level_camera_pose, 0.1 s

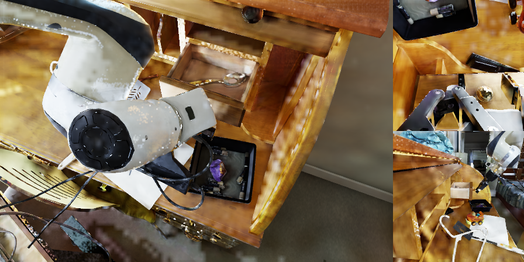R -6 508 296, 29 79 54, -89 1 45, 46. Camera 700, -1 89 46, 100 1 0
R498627324529579554411501545046

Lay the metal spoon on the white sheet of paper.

R496626322527579555410500544046
